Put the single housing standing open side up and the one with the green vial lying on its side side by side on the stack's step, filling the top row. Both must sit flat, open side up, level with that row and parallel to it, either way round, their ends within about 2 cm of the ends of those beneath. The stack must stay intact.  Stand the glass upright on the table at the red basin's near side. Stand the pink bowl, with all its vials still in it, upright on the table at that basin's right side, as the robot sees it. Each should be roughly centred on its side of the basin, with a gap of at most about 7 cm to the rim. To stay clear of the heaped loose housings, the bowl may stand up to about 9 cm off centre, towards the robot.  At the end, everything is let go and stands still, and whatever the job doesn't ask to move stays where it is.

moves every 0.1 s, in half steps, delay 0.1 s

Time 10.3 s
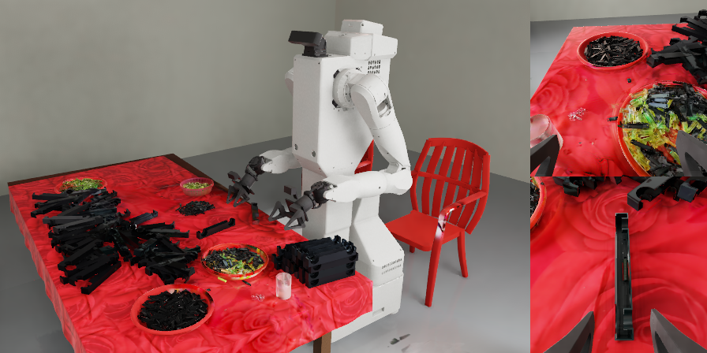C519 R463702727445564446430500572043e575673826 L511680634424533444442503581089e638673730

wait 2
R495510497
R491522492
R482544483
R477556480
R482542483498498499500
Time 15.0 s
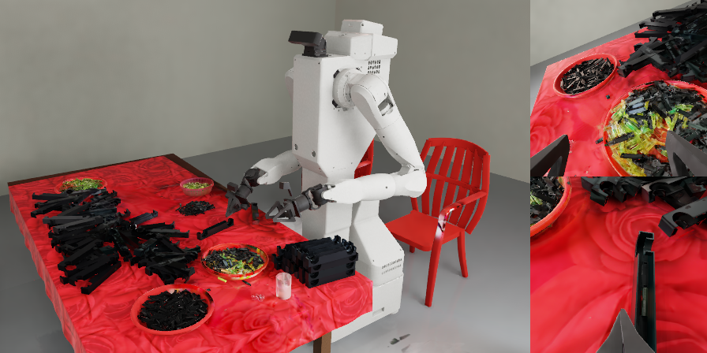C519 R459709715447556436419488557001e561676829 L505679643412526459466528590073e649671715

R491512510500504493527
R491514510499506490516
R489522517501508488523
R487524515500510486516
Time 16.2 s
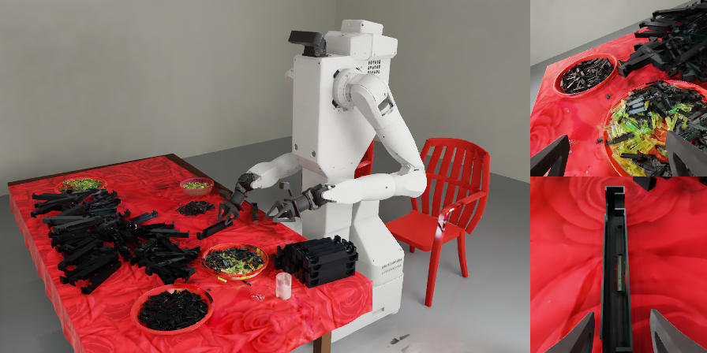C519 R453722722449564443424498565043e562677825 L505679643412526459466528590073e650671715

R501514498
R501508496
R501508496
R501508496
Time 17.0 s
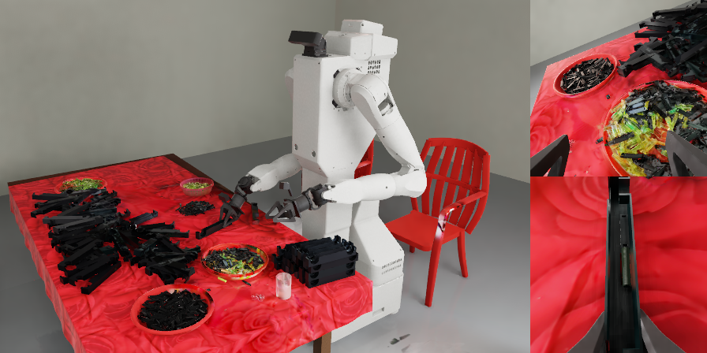C519 R453725722449564443424498565023e561677824 L505679643412526459466528590073e650671715

R502500497498500499478
R502500497498500499478
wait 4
R501486498 L498498503498504499500
R501474498 L496498507494506498500
R503454492499496504490 L489498517488514497493
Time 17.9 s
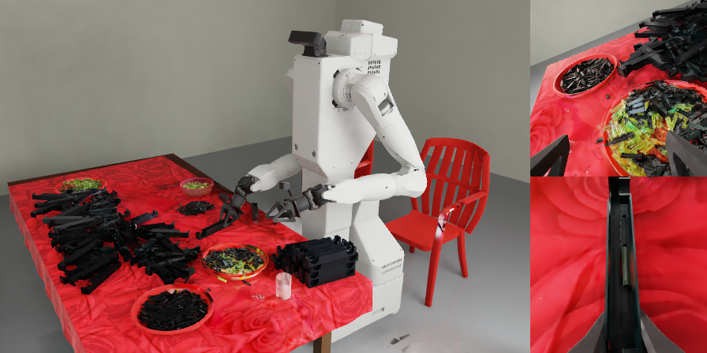C519 R453724722450565443424499565023e561677825 L505679643412525460467529590073e650670713

R504440486500492507490 L485498522482520495493
R507440478500484514490 L481500528478526493492
R511448473501478520490 L479498527473528494500
R507460471504474527490 L475494529471530493494
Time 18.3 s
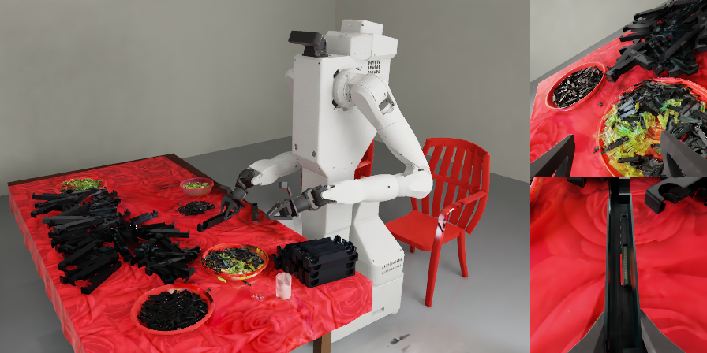C519 R455712717450560438419494558023e558676828 L502679649408524470483543589063e654669704

R506470470504472529490 L477496530473530494500
R509472465502468530490 L478494529473530494494
R507472468502470530490 L478496529471528493500
R507474468503470528490 L475496529471528493494
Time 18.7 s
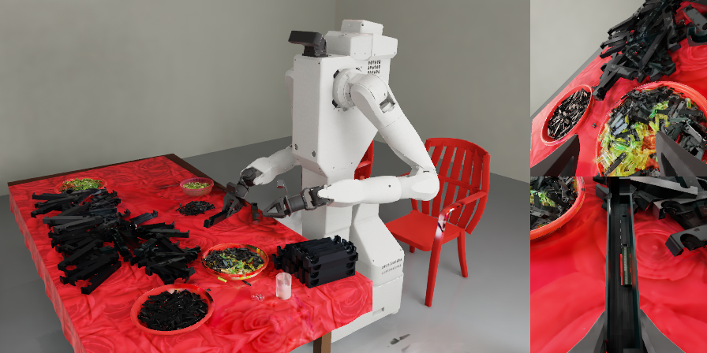C519 R457707710453551428412477541023e549675835 L498679656404525485503559580055e655666691

R506474466503470528490 L475494529473530494500
R506474466502468530490 L478494526473530494495
R505474467503470531490 L478492526472530495500
R507476468503470531490 L478494526470530494494
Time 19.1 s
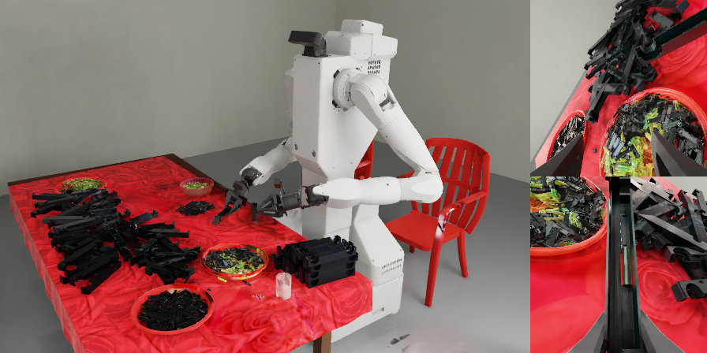C519 R460701702460544419412459522023e538674839 L493679663404528500521572566049e653664678

R507474464502470530490 L477494528471528493495
R506474466503470528490 L476494525473528494494
R505474467503470528490 L475492527472528495500
R505472467502470530490 L478492522475526495500
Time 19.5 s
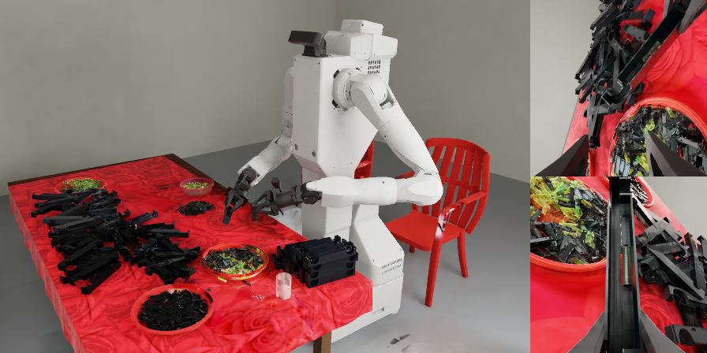C519 R463696695470538412418442503022e526672840 L489679670407534514537581545042e649662667

R506474466502470530490 L481492518479522495500
R506474466502470530490 L485492512484516499500
R506474466502470530490 L488494507488510499500
R502474468501472527490 L494498501496504499500
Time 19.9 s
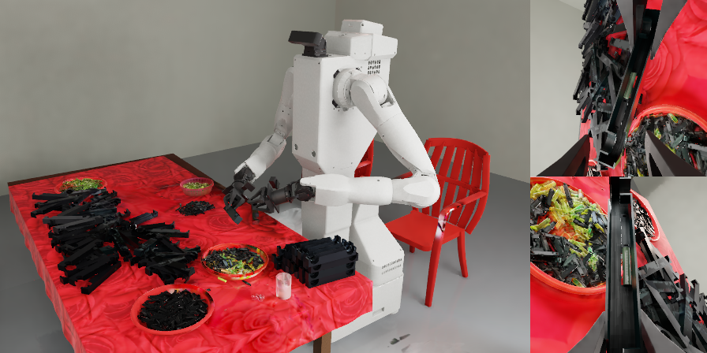C519 R465692688482533407433427487022e515670839 L486678673410538520542585531042e645661661

R502478472502476523490
R500482478501482520490
R501490488501490513490
R503496492502492508490
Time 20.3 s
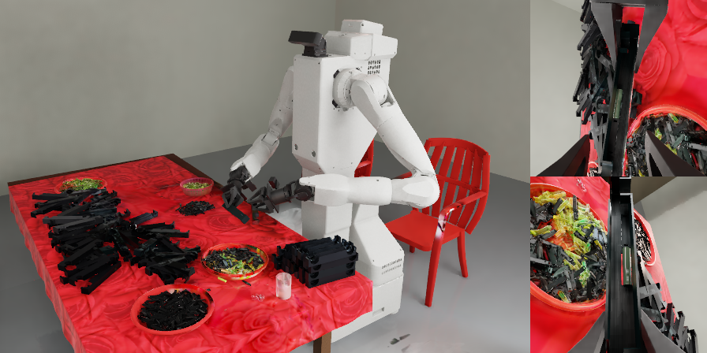C519 R466688683490532406445420479022e508669837 L486678673410538520543585531042e644661660

R506496492501490510490
R508496488501488510490
R502492489501490510490
R500492493502494508490
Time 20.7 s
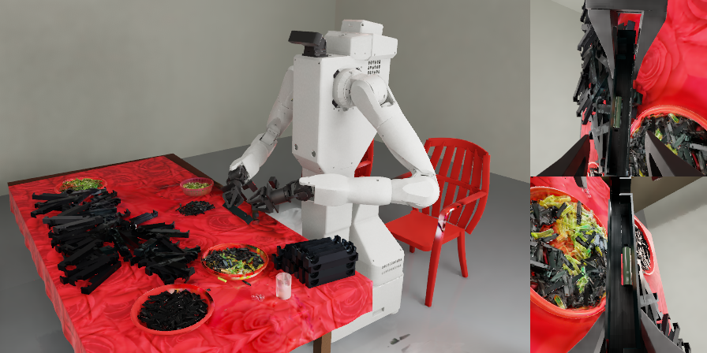C519 R467687681494532405451417475022e505668836 L486678673410538521543585530042e644661660

R502496494502492508490
R504498493502492508490
R502498497501494506490
hold
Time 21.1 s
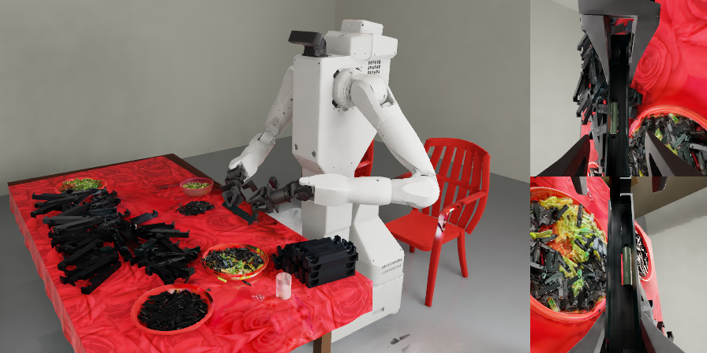C519 R467686679497532405455415473022e503668835 L486678673410538521543585530042e644661660

hold
R502504501
R502504501
hold
hold
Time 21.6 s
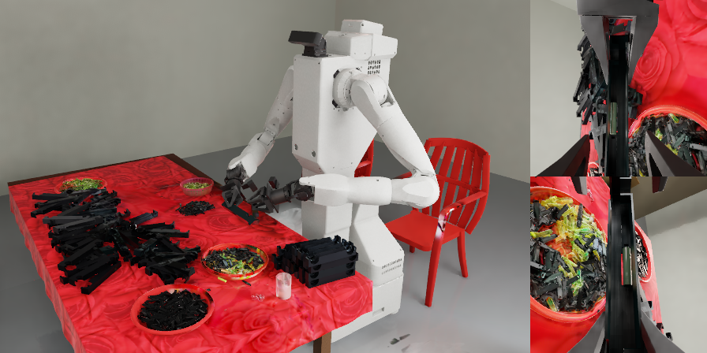C519 R467686680497532405456415472022e502668835 L486678673410538521543585530042e644661660

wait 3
L492504502
L484508502
L474514499
L471512497
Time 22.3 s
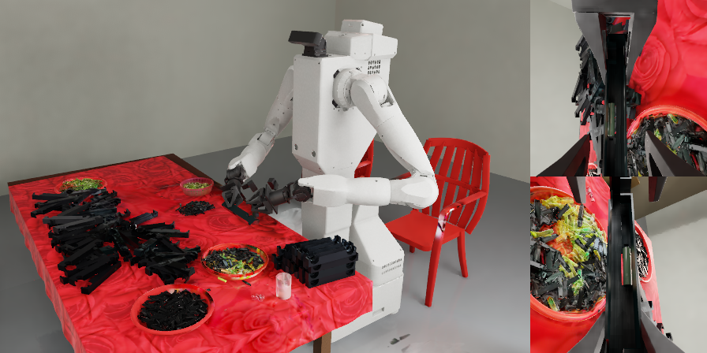C519 R467686680497533405456415472022e502668835 L484680672410539521543585530042e642662660

L473510497500502500500
L479508495
L482508495
L483508496
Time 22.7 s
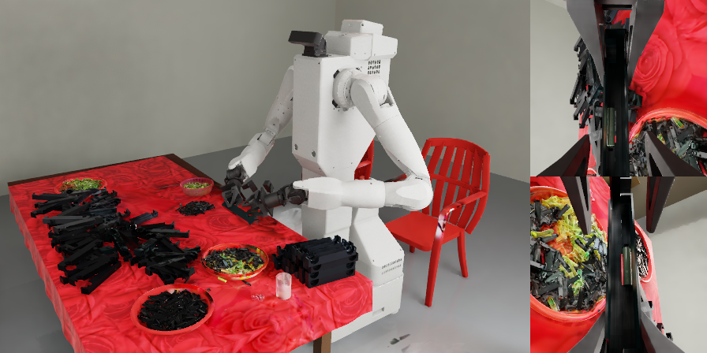C519 R467686680497533405456415472022e502668835 L480683671410539521544585529042e638664660

L486506500
L488504499
L489504498
L491504496
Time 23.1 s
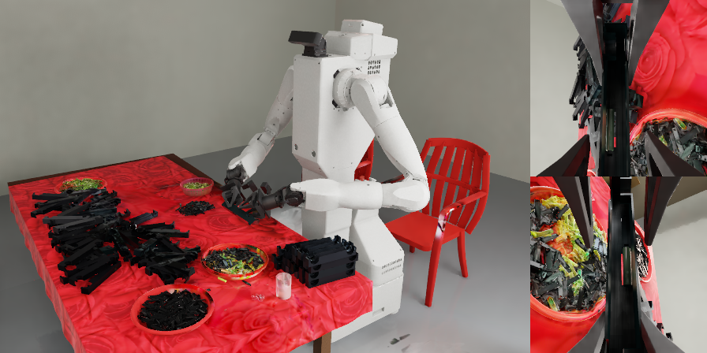C519 R467686680497533405456415472022e502668835 L478684671410539522544585529042e636665661

L494502498500498500460
L496500499500498500460
L498498503500500500473
L498500503500500500478
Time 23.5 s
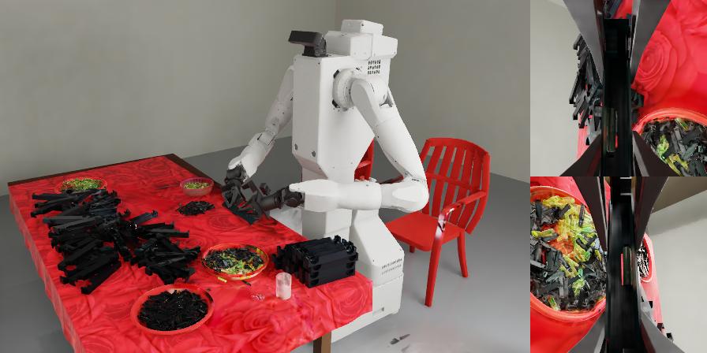C519 R467686680497533406456415472022e502668835 L477684671410539521544585529022e635665661

L499500502500500500478
L498498503500500500478
L499500502
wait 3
R500500500500500500519
R500498500500500500519
R500500500500500500517
hold
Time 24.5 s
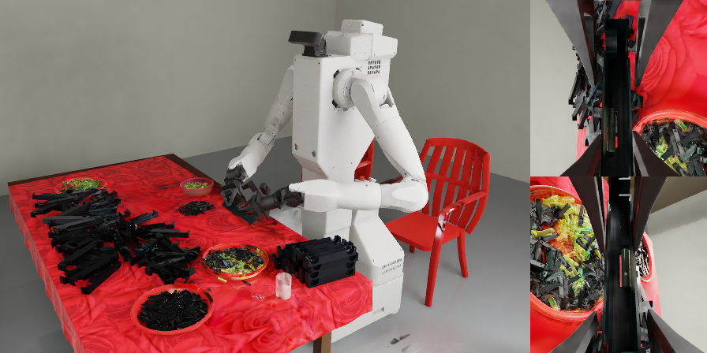C519 R467686680497533406456415472040e502668835 L477685672411539522544585529022e635666661

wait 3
R502498501
R502498504
R507492519 L507500493
R511486537 L512500482
R517488560502504494500 L525502471503496499490
